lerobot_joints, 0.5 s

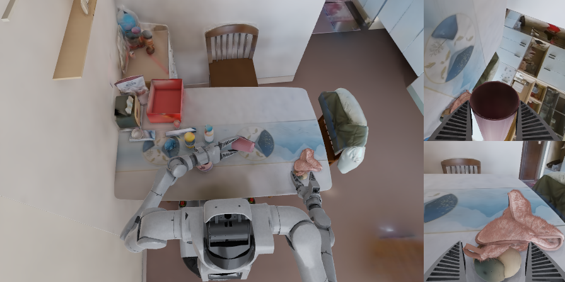R joints -131 -14 29 -117 29 -2 13, 328 -472 36, 89 -7 -45, -8 -100 0, 99. L joints 78 33 19 -118 -148 24 33, 442 -97 205, 42 -88 -22, 46 0 89, 73. Camera -122 44 1322, 47 -1 -88, -4 -100 -1
{"right_j1.pos": -131.2, "right_j2.pos": -14.3, "right_j3.pos": 29.1, "right_j4.pos": -117.1, "right_j5.pos": 28.8, "right_j6.pos": -1.7, "right_j7.pos": 13.4, "right_grip.pos": 83, "left_j1.pos": 78.2, "left_j2.pos": 32.9, "left_j3.pos": 18.9, "left_j4.pos": -117.9, "left_j5.pos": -147.7, "left_j6.pos": 23.5, "left_j7.pos": 33.2, "left_grip.pos": 61}

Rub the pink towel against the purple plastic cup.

{"right_j1.pos": -139.8, "right_j2.pos": -11.7, "right_j3.pos": 33.9, "right_j4.pos": -127.0, "right_j5.pos": 33.5, "right_j6.pos": -3.6, "right_j7.pos": 14.1, "right_grip.pos": 83, "left_j1.pos": 78.2, "left_j2.pos": 32.9, "left_j3.pos": 18.9, "left_j4.pos": -117.9, "left_j5.pos": -147.7, "left_j6.pos": 23.5, "left_j7.pos": 33.2, "left_grip.pos": 28}
